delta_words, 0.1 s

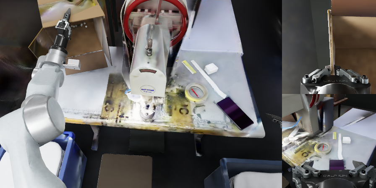R 481 630 367, -43 55 71, 86 0 52, 101. L -292 493 744, 15 -33 93, -11 93 35, 9. Camera 860, 0 83 56, 100 0 0

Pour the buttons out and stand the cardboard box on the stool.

L right 7 down 21 near 17 tipaway 3 tipleft 2 close 9
